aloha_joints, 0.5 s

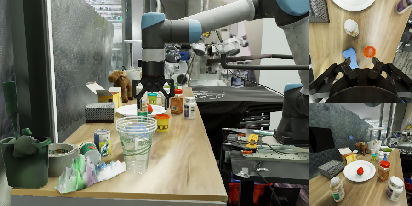R joints -163 -63 80 -107 -90 98, 594 326 89, 0 0 -100, -99 -17 0, 76. Camera 521 1357 307, 7 -98 -19, -100 -7 0
[-2.838, -1.105, 1.399, -1.860, -1.574, 1.704, 0.89]

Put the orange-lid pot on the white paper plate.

[-2.864, -1.199, 1.531, -1.904, -1.574, 1.678, 0.89]
